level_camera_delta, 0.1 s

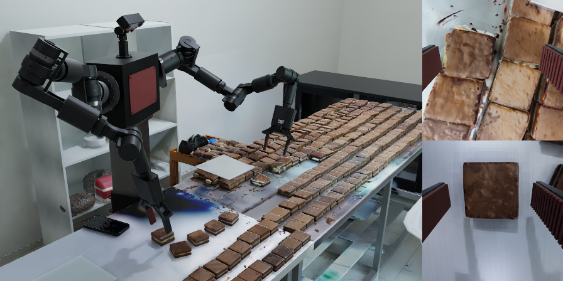R -169 791 1328, 18 96 19, 71 0 -70, 73. L 289 767 1934, -26 91 -33, -90 -10 43, 86. Camera 846, 0 34 94, 100 0 0

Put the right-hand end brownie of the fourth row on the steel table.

R500500500500500500501 L506504483495510497500
